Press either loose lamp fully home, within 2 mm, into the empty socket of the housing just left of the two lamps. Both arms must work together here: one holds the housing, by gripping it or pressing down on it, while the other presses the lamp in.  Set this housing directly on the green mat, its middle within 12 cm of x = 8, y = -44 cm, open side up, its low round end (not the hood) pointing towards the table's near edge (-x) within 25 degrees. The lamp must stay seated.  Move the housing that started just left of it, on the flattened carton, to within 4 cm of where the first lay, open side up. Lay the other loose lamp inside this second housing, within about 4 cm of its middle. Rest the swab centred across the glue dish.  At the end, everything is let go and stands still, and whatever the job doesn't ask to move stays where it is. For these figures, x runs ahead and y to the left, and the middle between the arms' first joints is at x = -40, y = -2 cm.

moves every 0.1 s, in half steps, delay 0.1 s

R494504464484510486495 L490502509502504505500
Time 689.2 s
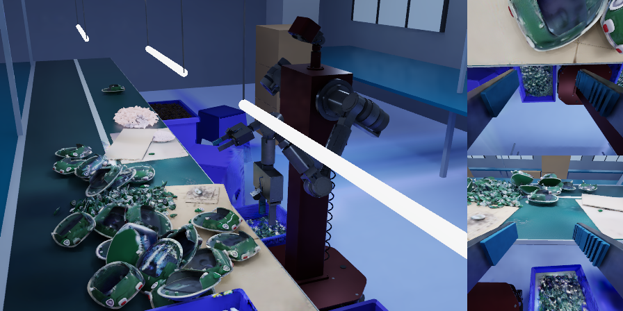C521 R480694789413539470467499594074e608656825 L527691598501600500468500595074e569662596

R486506427467520473500 L481502517507506511500
R481506400455526465493 L473502529510510514494
R480514391450530457494e428582400 L467502533511512517494e516502485
R477508379445534457492e417572381 L461504539514514520493e521504484
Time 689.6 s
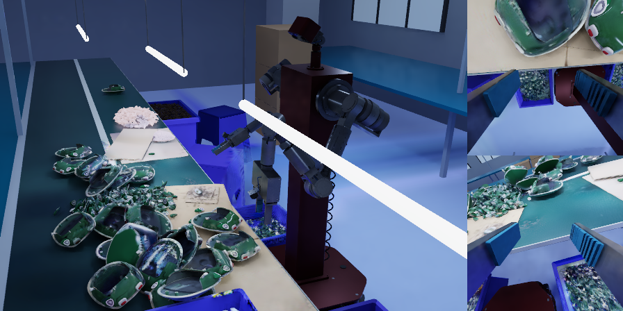C521 R477697772419551472486530594066e601666811 L523692603494600506474493596071e570663597

R477506381449534458494 L461504539513516522494
R482508379451536459494 L459504543513516522493
R486508378453540460495e382546449 L459504543513514522494
R491510382457542459495e369540462 L459504543515514522492
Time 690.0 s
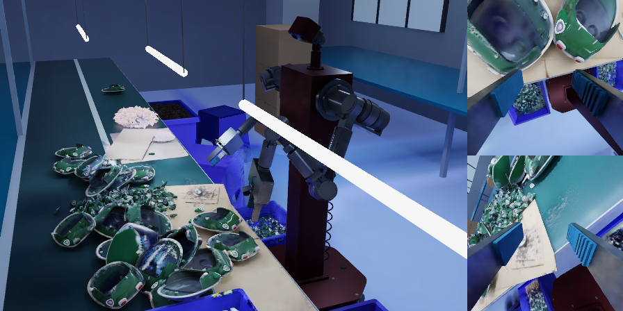C521 R474700746430565470527563573058e581677788 L515693613480596518488480597062e574665597

R494510381462544459500 L459504543516514521494
R498510380464546459500 L459504543514514520493
R503508380464546459500e366492454 L459502543513516522494
R506510381468548459500e361478456 L461502543515516522493
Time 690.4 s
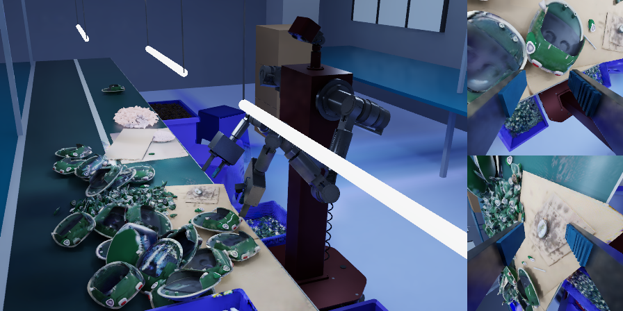C521 R474703720443577472569564535054e555681778 L506694623468589532504468595053e576669600

R508512384471550458500 L459504543516514521494
R510512383471550458500 L459504543516514521492
R513512379471550456500e379432457 L459502543513514522494
R515512382473550456500e388420462 L464502536512512519494
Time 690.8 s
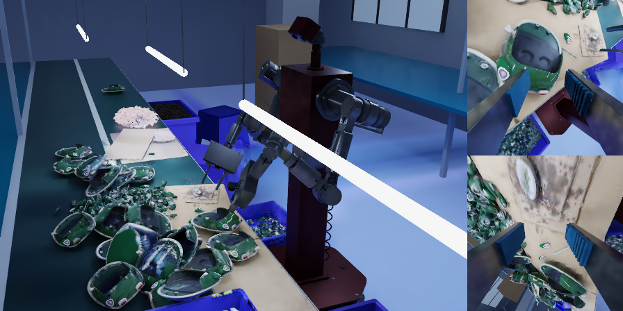C521 R477706695460587471592538489054e529672768 L498695633460579546521459589044e579673604

R512512383472550458500 L469502533513512517495
R510508400475542463500 L474502525510510514495
R509506416479534469500 L478500520507506511500
R503504456488518485500 L488498509502502505500
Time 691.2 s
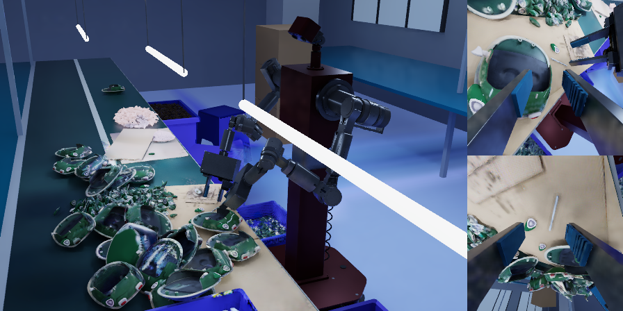C521 R479709672476591466588505452054e511655760 L492696640456570556533455583038e580675607

R497498490 L496498499
L498498495
L498500495
L499500497
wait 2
R501524503501500498493 L496516518
R502548505501500498493 L494536536501502503500
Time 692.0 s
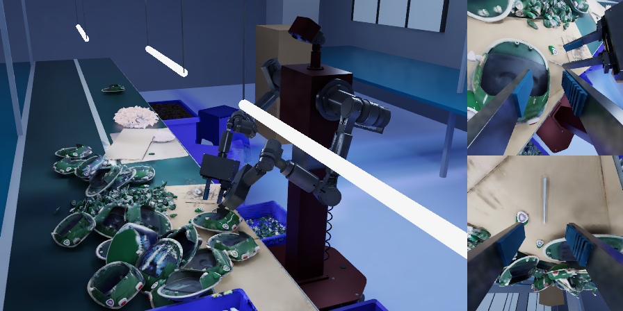C521 R480710668478591464585500448052e508650758 L490697641455569557534454582037e580675608

R502548505500500500485 L494546540502502501495
R502538501500500500485 L494548534500500500495
R500528500500500500485 L495538526
R499518502500500500488 L498528518
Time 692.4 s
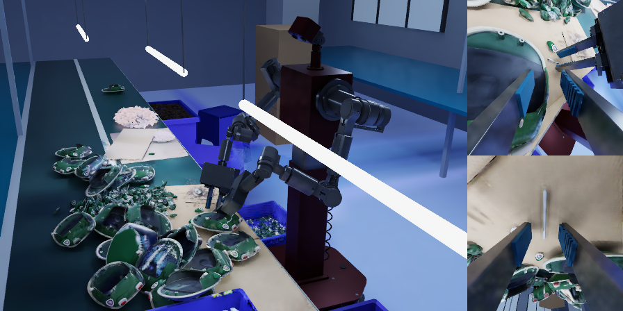C521 R480719669478591464585500448033e510653759 L489706649455568558535454582034e582678613

R500508500500498500494e491494501 L499512508
Re489490500 L501504503
R500502500501502498485 L500502500500500500493
R502502501500502500493 L500500500500500500493
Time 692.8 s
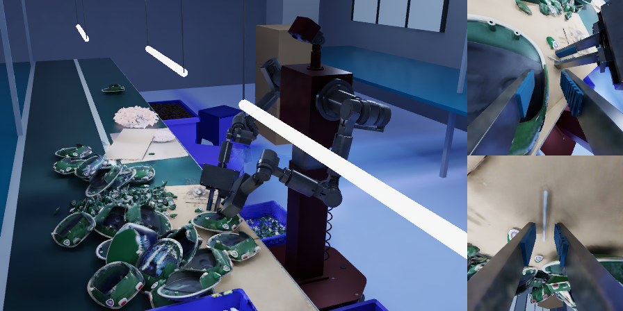C521 R479720669478591464586500449020e509653759 L489708650455568558535454582032e582679615

R500500500500500500490 L500500500500500500485
R500502500500500500494 L500500500500500500485
R500500500500500500493 L500500500500500500488
R502502501501500498494 L500500500500500500490
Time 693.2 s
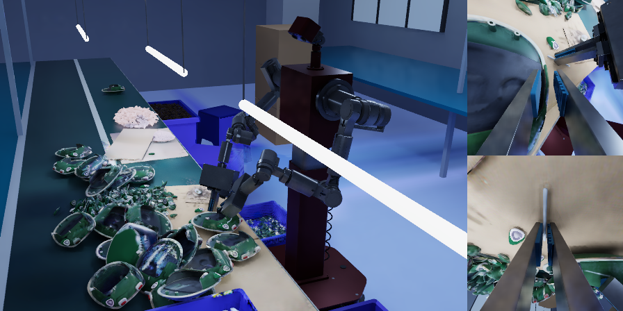C521 R479720669477590464586501448004e509653759 L489708650455568558535454582013e582679615

L500500500500500500492
L500500500500500500495
hold
hold
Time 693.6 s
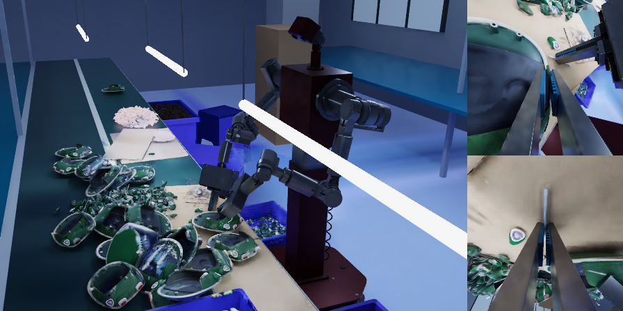C521 R479720669478591464586501448003e509653759 L489708650455568557535455582005e582679615

L500500500500500500514
L500500500500500500496
L500500500500500500491
hold
hold
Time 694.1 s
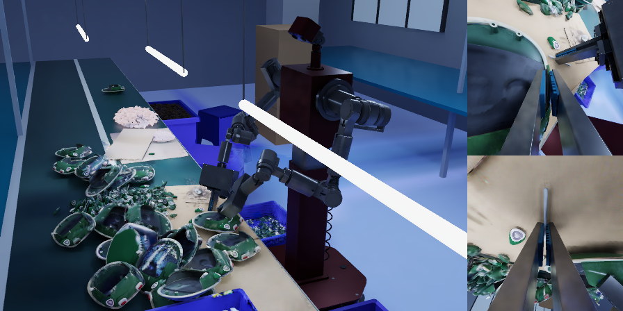C521 R479720669478591464585501448003e509653759 L489708650455568557535454582005e582679614

R499472510 L505472510500508500500
R494444521500504500498 L510444520501518498496
R473456556500526500498 L524456538500538500514
R458478587500544500498 L541482553500552500496
R452494604502552501498 L547494557501556498492
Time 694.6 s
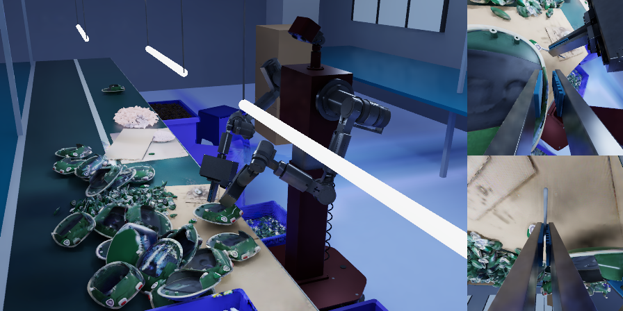C521 R476712677474591467578500437003e505654764 L493701656468568566551454573007e575674612

R454496605499552502498 L544494556500558500500
R455498601499552502498 L542500549500556500500
R500500500500500500498 L500500500500500500500
R500500500500500500498 L500500500500500500500
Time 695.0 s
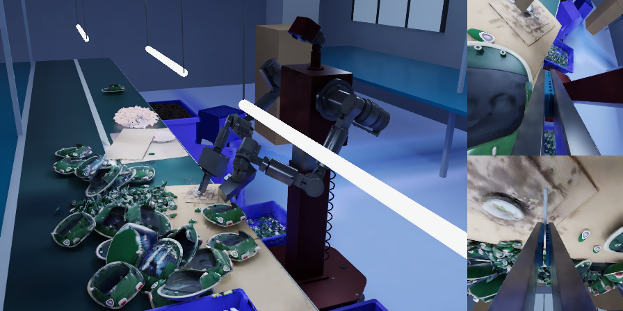C521 R468712695464591477554500416003e503659774 L501700666493568573573454551000e566668610

R493496521498516499498 L513506507500514500500
R491502518502506501498 L506496508500506500500
hold
hold
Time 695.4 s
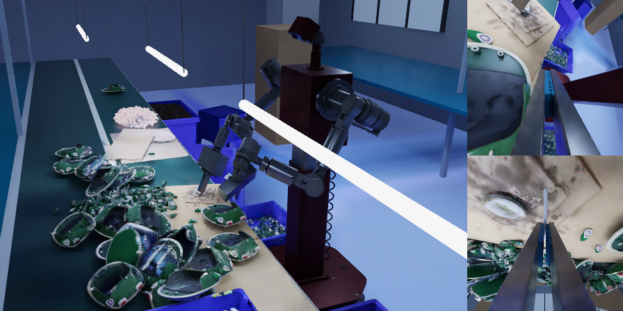C521 R467711697463591479551500414003e502659774 L502700667495568573575454548000e566668610

hold
hold
L492490474500496500517
L487480448500494500517
L484478439500492500521
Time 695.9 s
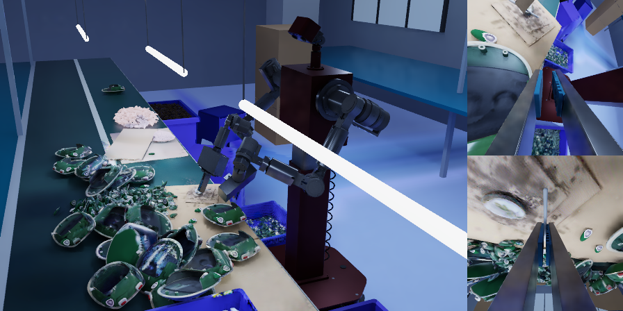C521 R467711697463590478551500414003e502659774 L501699663494568573574454550015e566667608

L485478441500492500515
L492488468
L498496493
hold
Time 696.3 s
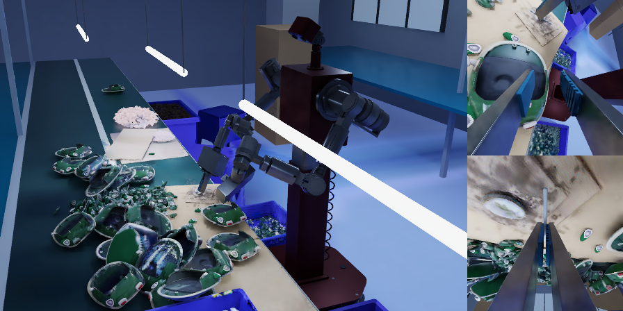C521 R467711697463590478551500414003e502659774 L498696654490569572571454554033e566664604

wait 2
L507522511
L513542524
L513550530
L513550530
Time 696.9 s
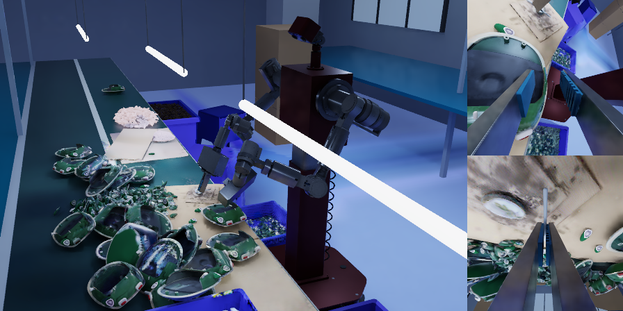C521 R467711697463590478551500414002e502659774 L500702657491568572571454553033e568667606

L509538522
L505526515
L502512507499502502468
L501504503499502502468
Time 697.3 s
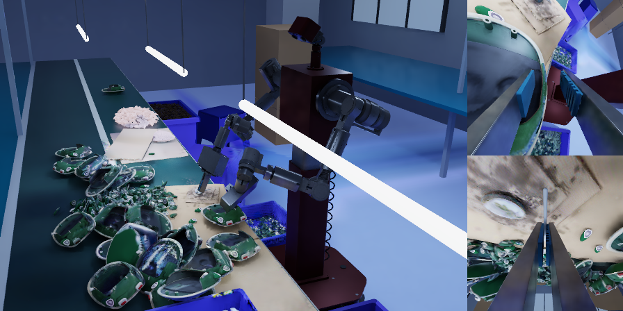C521 R467711697463590478551500414002e502659774 L502709661491568572571454553021e571670609

L500500500500500500490
hold
hold
hold
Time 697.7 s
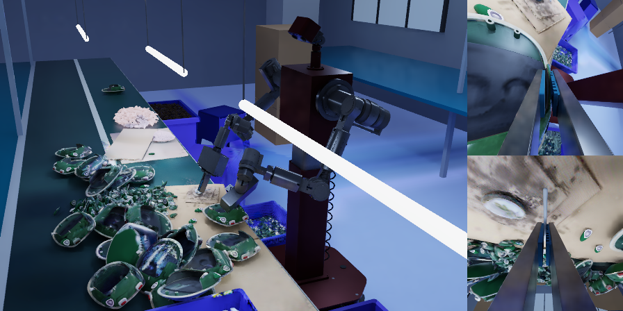C521 R467711697463590478551500414002e502659775 L502709661491569572572454553006e570670609

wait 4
R485500529500518500498 L503470510500504500496
R473498558500534500498 L504440518503510499496
R470500566500536500498 L514454537502530501496
R471500562500534500498 L526478552499544502496
R483500536502518501498 L524508547500540500496
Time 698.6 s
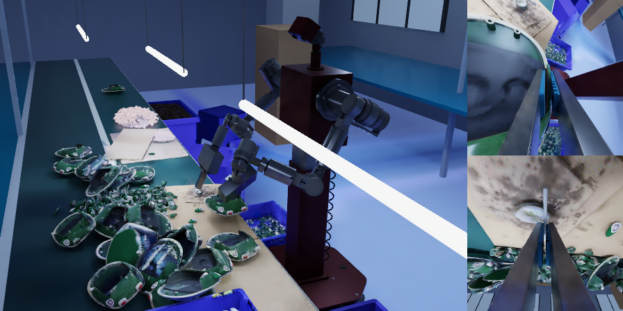C521 R463711707460591487531500405002e502661777 L504701667502568573579454541006e565666610

R497500509 L514532537500532500496
L508534520500516500496
L502522507
L500512500500500500523
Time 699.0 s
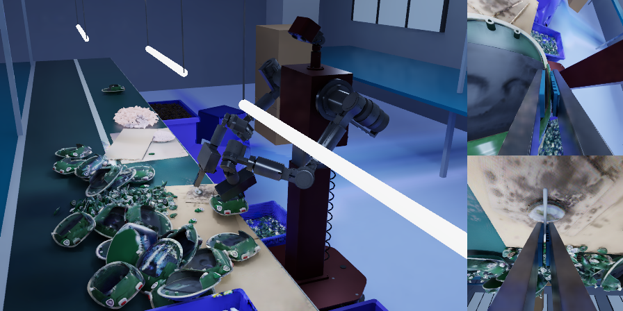C521 R461711711459591489526500403002e502661779 L508706673516568571585454525006e558662614

L500504500500500500523
L500500500500500500509
hold
hold
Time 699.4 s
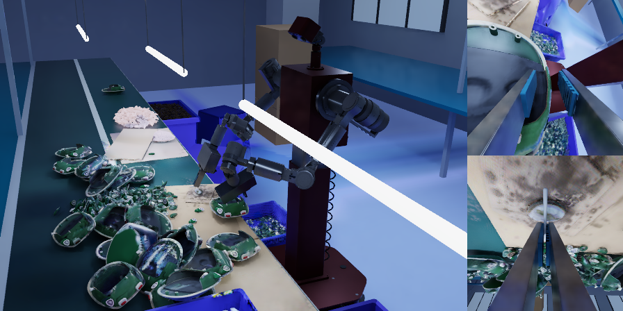C521 R461711711459591489526500403002e502662779 L508707673516568572585454525028e558663614

hold
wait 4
R500512500 L493482491
R501522498 L485466482
R501520498 L475456474497498501500
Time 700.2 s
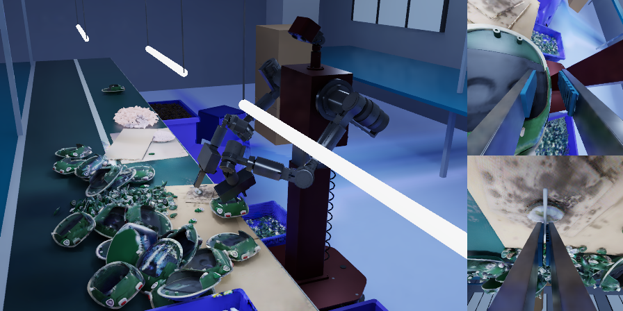C521 R461712710459591489527500404002e503662779 L506705672515568572585454525028e557661614

R501516498 L468454470496496501500
R500508500498500499514 L446468468483488500508
R500502500498500499514 L427484466472482501508
R499500502500500500506 L421490465469480504511
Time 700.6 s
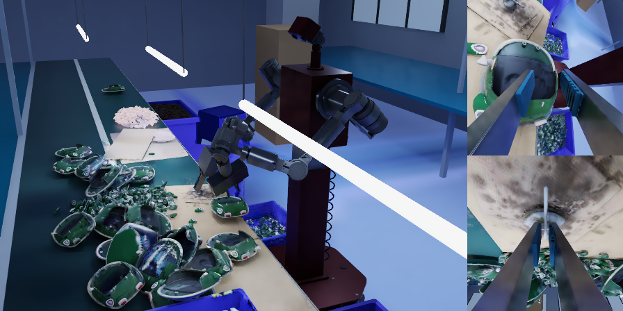C521 R461715710459591489527500404012e503663779 L497697665511574566583457535034e551653612

L421494465469478504509
R503470497498496499500 L423500466467478503509
R509440493496490499500e480482501 L420502467466476505507
R529452472485466495500 L424518469466474507506
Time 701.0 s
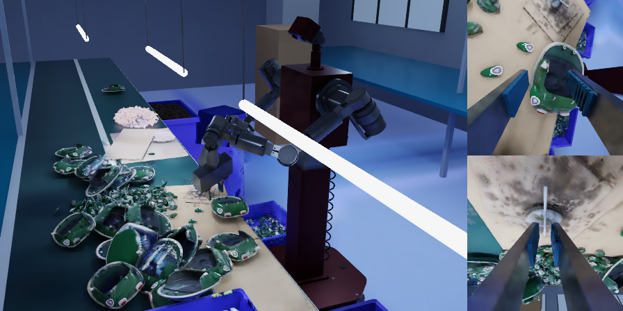C521 R462711710460591487529499404015e503663781 L481697658500588547576469558049e543641616

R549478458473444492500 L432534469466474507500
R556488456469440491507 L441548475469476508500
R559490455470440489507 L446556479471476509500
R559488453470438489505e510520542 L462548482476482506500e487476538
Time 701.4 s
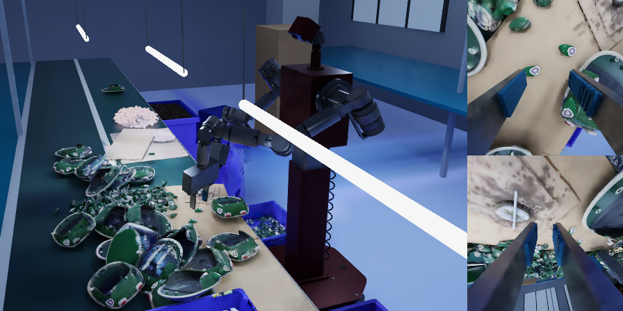C521 R473705700477587457564480426021e500665790 L466706652488597523563490577054e539635624

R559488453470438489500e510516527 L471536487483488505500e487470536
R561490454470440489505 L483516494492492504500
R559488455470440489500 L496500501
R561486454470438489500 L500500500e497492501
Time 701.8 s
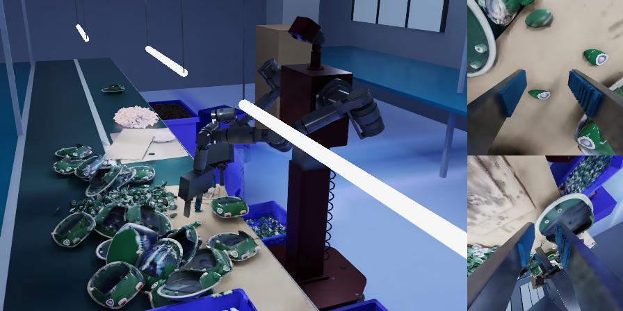C521 R486703690510575435588462470028e501666795 L461712650483598513557499582054e537631630

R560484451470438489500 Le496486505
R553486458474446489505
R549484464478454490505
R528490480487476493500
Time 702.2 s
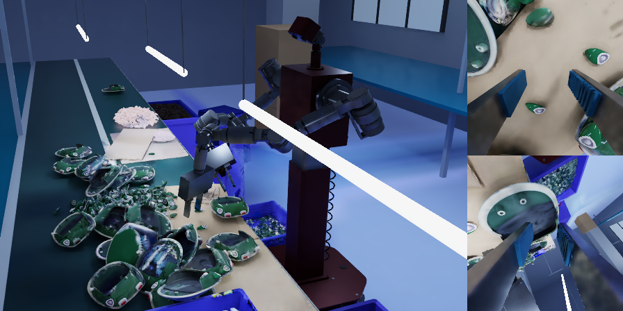C521 R498701682545559433587455519032e498662787 L461712650483598512557500582054e537631630

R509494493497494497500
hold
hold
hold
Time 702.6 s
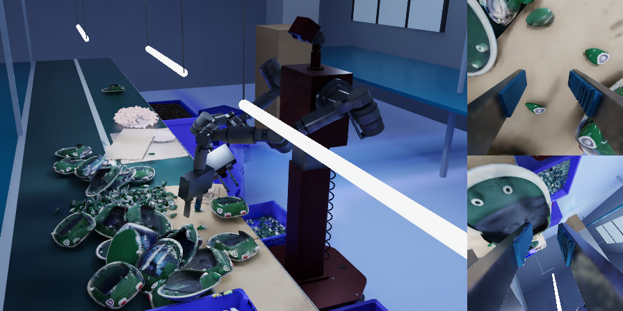C521 R500700680550556434585454526033e498659782 L461712650483598512557500582054e537631629

hold
L508502490499476497500
L514502479500452494500
L520506469498440493492
L520504469498432493492
L522506469500432494491
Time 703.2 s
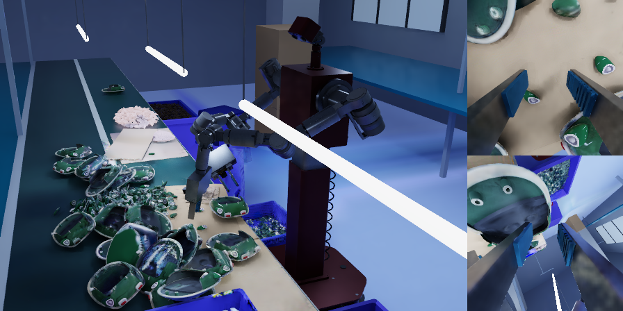C521 R500700680550556434585454526033e498659782 L464712646484599506521498598049e539635626

L522504469500430494493
L524506468498430493492
L522504469498430493493
L518502473500440494493
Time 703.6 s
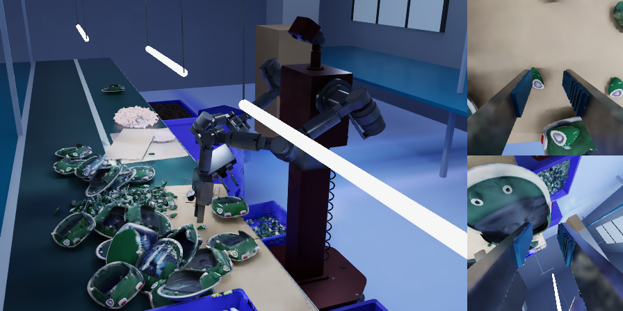C521 R500700680550556434585454526033e498659782 L469713638488599497467499595038e540638625

L516502478499448496495
L508500488499472497500
Le498490493
Le499492491
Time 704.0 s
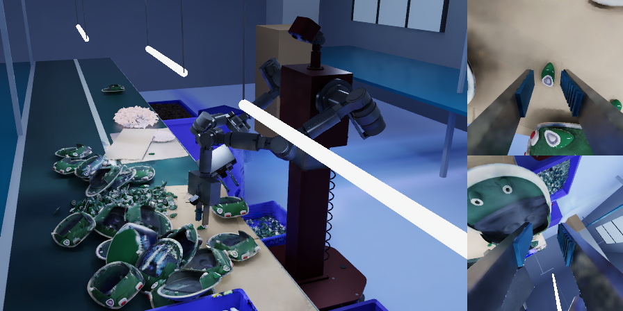C521 R500700680550556434585454526033e498659782 L471713635492600494441501581034e540638626

hold
hold
hold
hold
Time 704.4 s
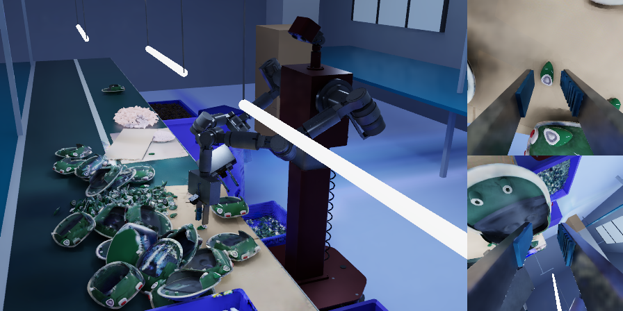C521 R500700680550556434585454526033e498659782 L471713635493600494441501581034e539637625

hold
R516512485 L502518501502498501500
R534524472499498502500 L502534501502496501500
R537532467 L503534499
R533534467 L500526500
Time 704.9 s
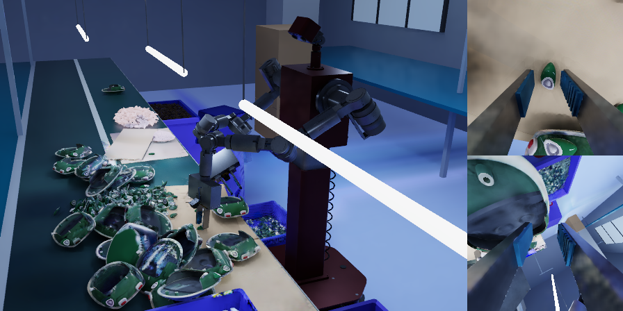C521 R504703676551556434585455527033e500660780 L472718634493600494440500580034e540638625

R523528476 L500520500
R517520483 L500516500
R507510492500500500467 L500506500
R501502498500500500467
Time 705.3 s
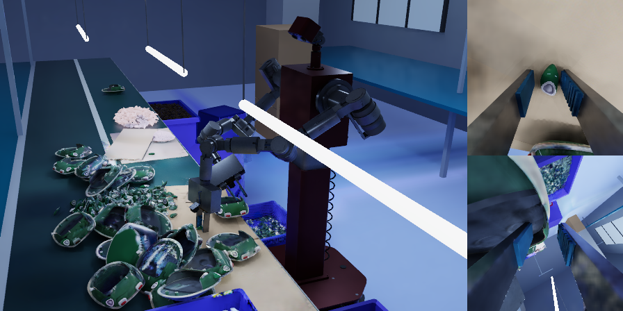C521 R509708671551556434585455527022e503661776 L472721634493600494440500580033e540639627

R500500500500500500489
hold
hold
hold
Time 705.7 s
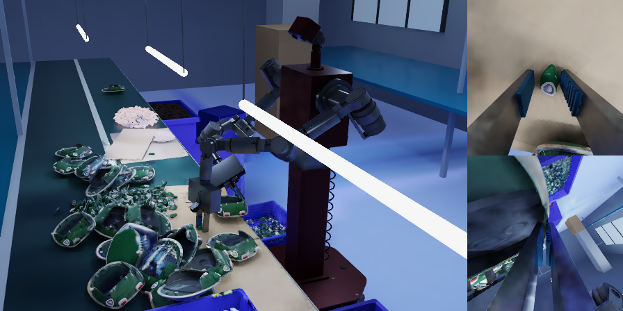C521 R509708671551556435585455527003e504661775 L472721634492600494440500580033e540639627

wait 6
L499500502499500502495
L499500502499500502495
L503502499500498500493
L500500500500500500495
L499500502500500500493
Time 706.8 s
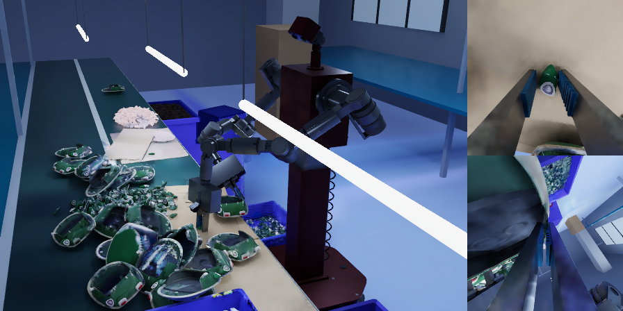C521 R509708671551556435585455527003e504661775 L471721635492599494440500580027e540640626

L499500502500500500493
L499500502500500500493
L500500500500500500493
L500500500500500500493
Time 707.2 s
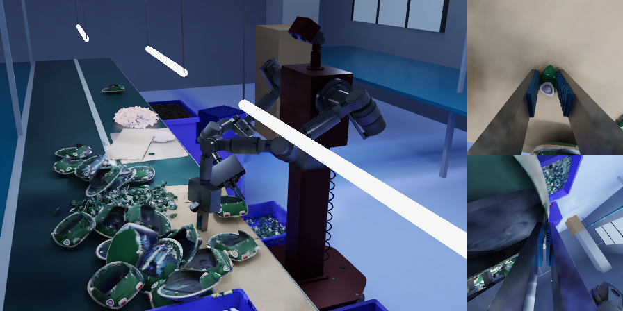C521 R509708671551556435585455527003e504661775 L471721635492599494440500580021e540639626

L500500500500500500495
L500500500500500500495
L501500503500500500506
hold
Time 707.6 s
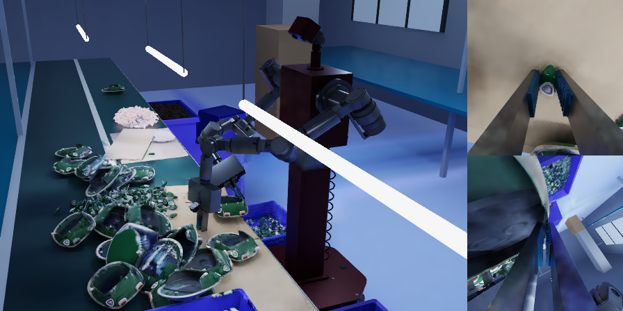C521 R509708671551556435585455527003e504661775 L471721635492599494440500580021e540639626

hold
hold
L501466503502506501500
L501432503501512503500
L506432508499540510500
